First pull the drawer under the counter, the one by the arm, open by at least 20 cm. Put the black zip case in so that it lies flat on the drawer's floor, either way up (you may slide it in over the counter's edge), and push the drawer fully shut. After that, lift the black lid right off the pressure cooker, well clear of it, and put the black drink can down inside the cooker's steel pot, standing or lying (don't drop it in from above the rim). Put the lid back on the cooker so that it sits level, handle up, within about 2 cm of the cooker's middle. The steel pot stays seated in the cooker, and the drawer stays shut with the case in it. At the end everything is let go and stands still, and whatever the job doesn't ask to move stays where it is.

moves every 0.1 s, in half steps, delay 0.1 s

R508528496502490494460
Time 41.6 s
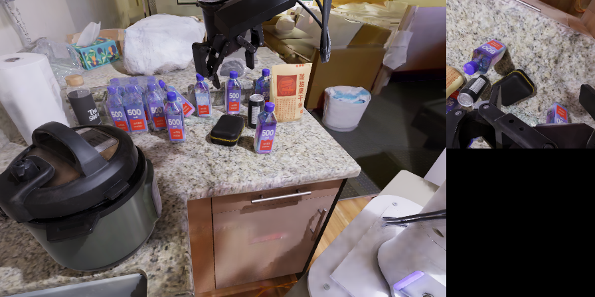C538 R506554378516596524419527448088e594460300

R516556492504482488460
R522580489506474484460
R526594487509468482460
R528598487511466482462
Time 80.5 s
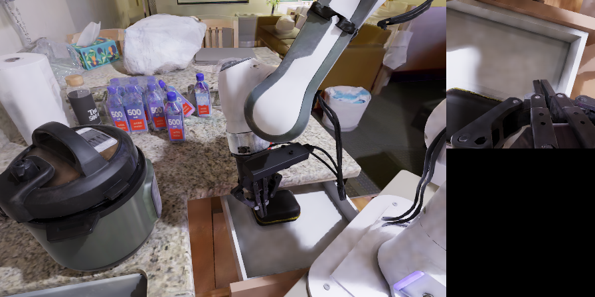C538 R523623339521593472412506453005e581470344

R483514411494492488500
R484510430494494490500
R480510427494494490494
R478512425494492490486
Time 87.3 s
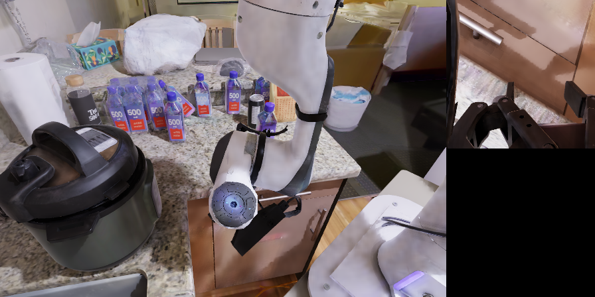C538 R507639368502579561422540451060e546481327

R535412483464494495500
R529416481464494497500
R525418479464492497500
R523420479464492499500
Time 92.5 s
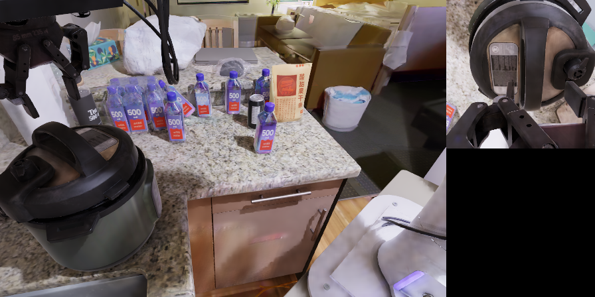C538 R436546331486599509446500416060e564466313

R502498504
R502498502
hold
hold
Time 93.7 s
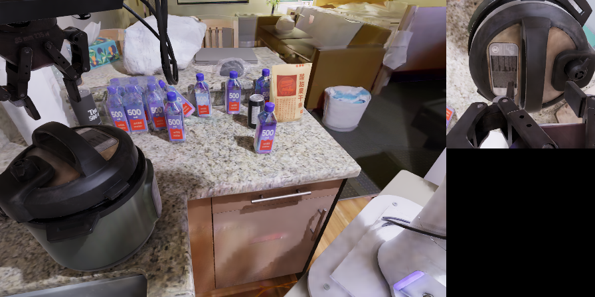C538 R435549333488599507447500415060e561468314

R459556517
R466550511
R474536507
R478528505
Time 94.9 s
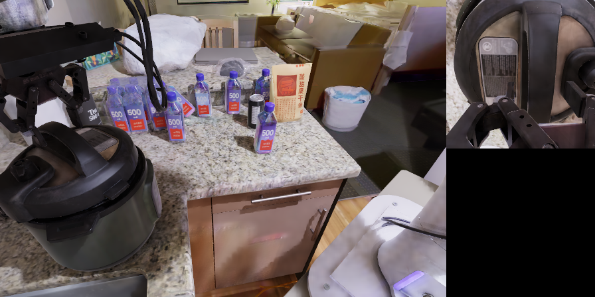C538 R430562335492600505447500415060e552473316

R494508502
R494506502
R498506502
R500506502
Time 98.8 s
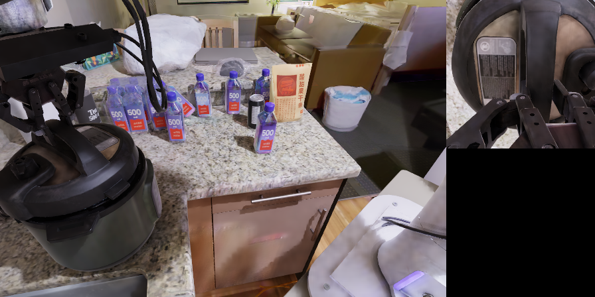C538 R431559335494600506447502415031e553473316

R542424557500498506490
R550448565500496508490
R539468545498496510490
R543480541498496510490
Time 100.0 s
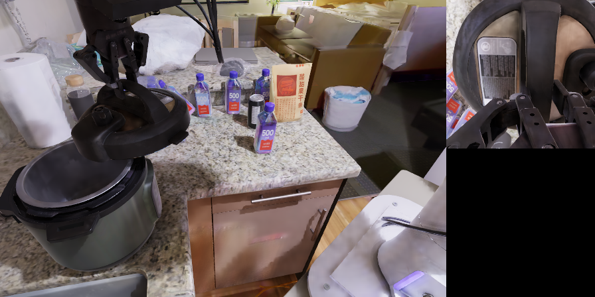C538 R456553362499600507446505416031e568465318

R533478543497496518490
R539478549497496518490
R527478537497496518490
R529478543497496518490
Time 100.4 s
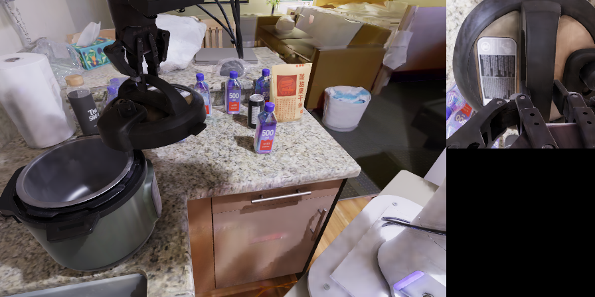C538 R464553370498600506446504416031e573464319

R531480545499496518490
R536482553499496518490
R525482541499496518490
R527486543499496518490
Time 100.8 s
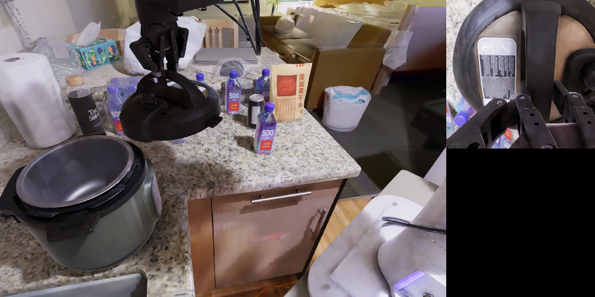C538 R472554378498600506446504416031e577463319

R527490547499496520490
R532496553499496520490
R521492543499496520490
R523500545499496520490
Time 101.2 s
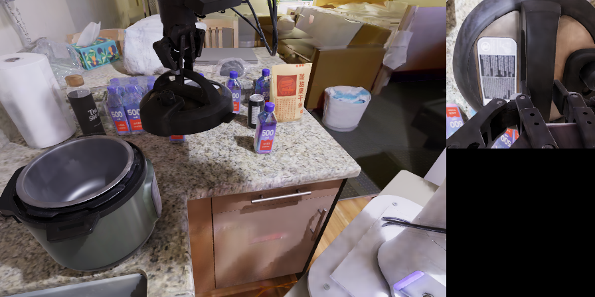C538 R480557386497600505446503416031e580462319

R523506545499496520490
R527514551499496520490
R515506540501498518490
R509520536501498518490
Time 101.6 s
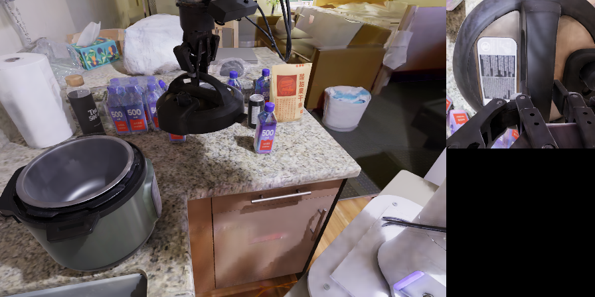C538 R487562393496600503446501416031e581462320

R499534530503498518490
R495552528503496518490
R489540524503496518490
R483550522504498516490
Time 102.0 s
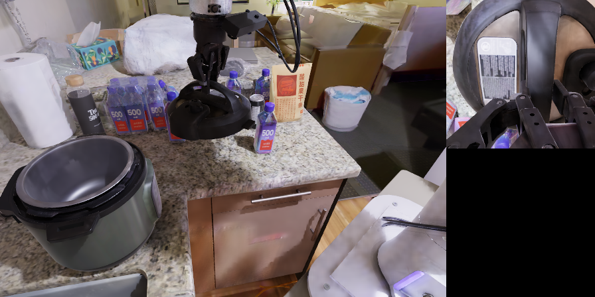C538 R491570396495600503447500415031e581462321

R475556521504498516490
R471568519504498516490
R471550519504498516490
R471556519504500514490
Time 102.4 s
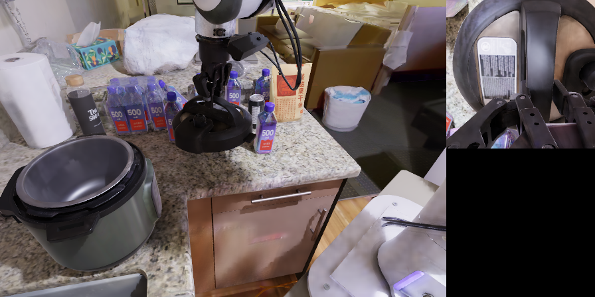C538 R492581396494600502447499415031e577463324

R471558519506500514490
R469568519506500514490
R469550517506500514490
R469556517506500514490
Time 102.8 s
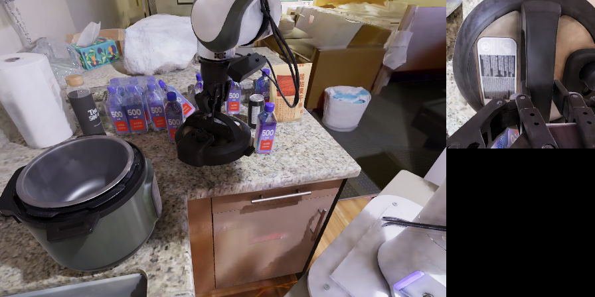C538 R493593396494600502447498415031e572466327

R469554517506498514490
R467554517506498514490
R470550515506498514490
R469530517506500514490
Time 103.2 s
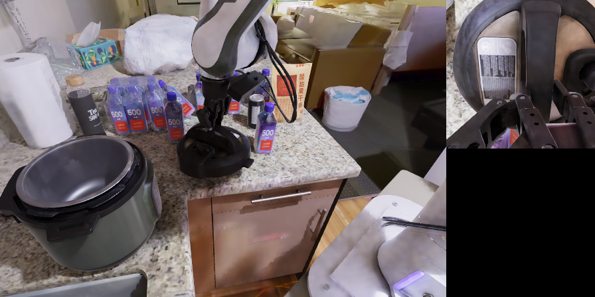C538 R492603396494600502447498415031e567468330

R469520517506500514490
R471512517506500514490
R469508517506500514490
R471504517508500514490
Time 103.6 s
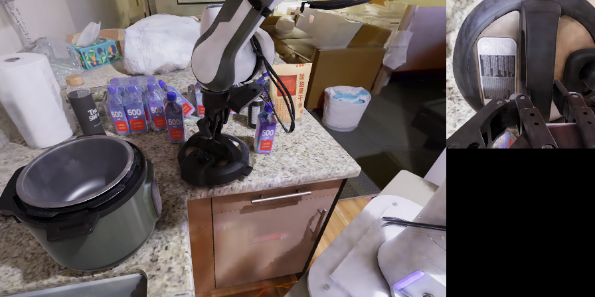C538 R492609396494600501447498415031e564471333

R471502517508500512490
R471502517508500512490
R473500517506500512490
R471500517506500512490
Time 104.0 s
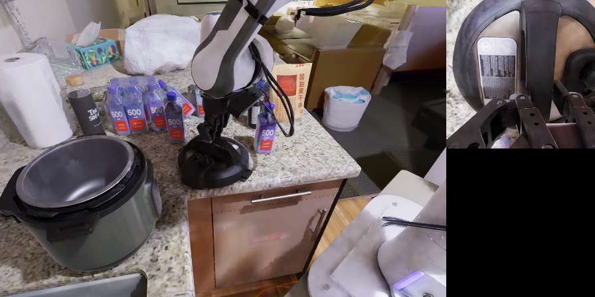C538 R492611396493600502448498415031e562472334

R473502517506500512490
R473502517506500512490
R473500517506500512490
R476498515506500512490
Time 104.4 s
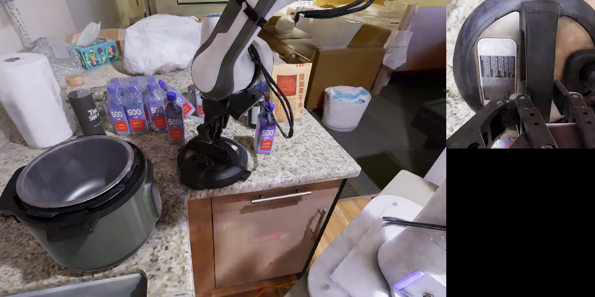C538 R492612396493600502448498415031e562472334

R476498515506500512490
R476498515506500512490
R480498513504500510490
R486498510504500506490
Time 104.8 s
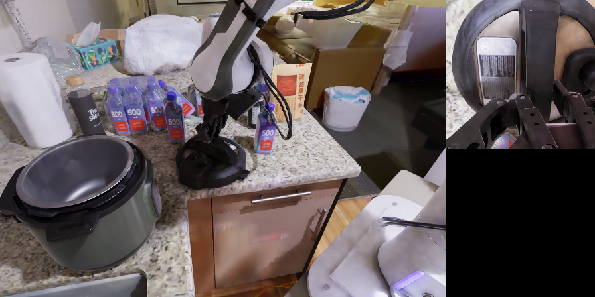C538 R490612398489599503448497415031e562472334

R492498506
R496498504
hold
hold
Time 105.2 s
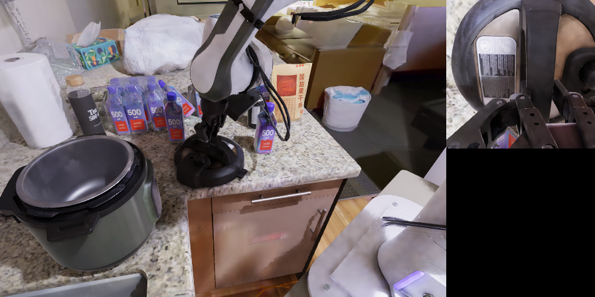C538 R489612398488599504448497415031e561472335

hold
hold
R500498500500500500540
R500496500500500500540
R500494500500500500540
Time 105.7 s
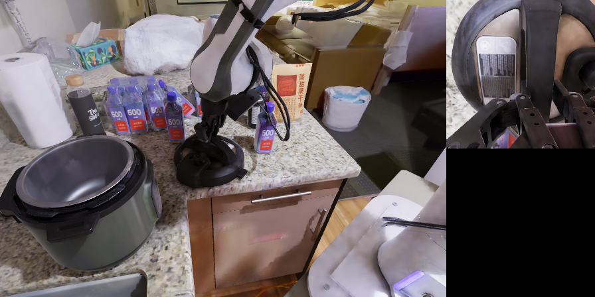C538 R488612399487599505448497415039e561472335

R502494498498500498540
R506448496498500498540
R510402496498500498531
R528384513496512496522
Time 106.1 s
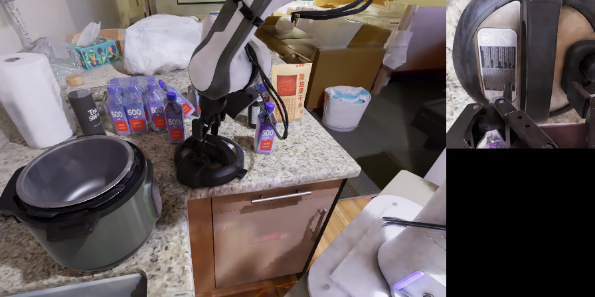C538 R486608400486599505448497415075e563471333

R549382529494524494513
R573418552494536492500
R584454564494544490500
R573486552494538488500
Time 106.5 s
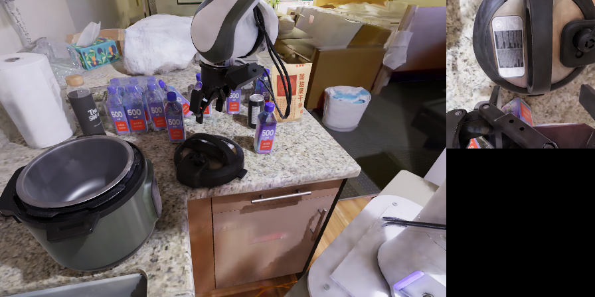C538 R491592407485599506437495422088e570467331

R571502552492540488500
R566506556492542488500
R557506552492536488500
R560506562492538488500
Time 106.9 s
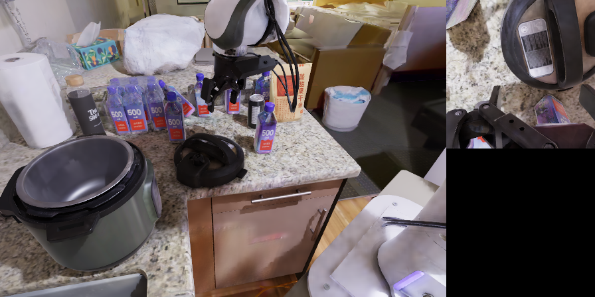C538 R500591415488599506423494436088e572467332

R562508568492542488500
R556508560494538488500
R560510564492540488500
R562510566492542488500
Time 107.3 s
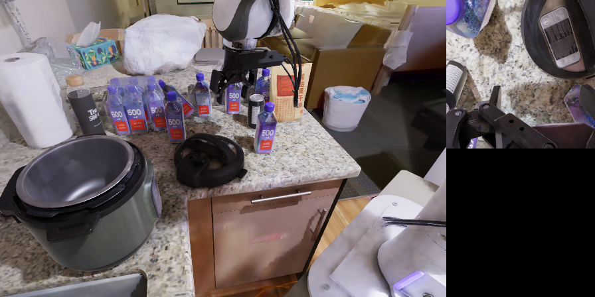C538 R507590424490599506413494451088e572468335

R556508558492538488500
R558508564492540488500
R560508568492544488500
R552508560492540490500
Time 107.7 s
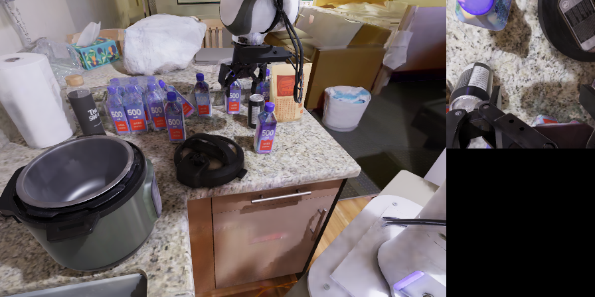C538 R514590434492600505405494469088e571470339

R556508562492540490500
R554510560490540490500
R550510555490538490500
R537510539490528492500
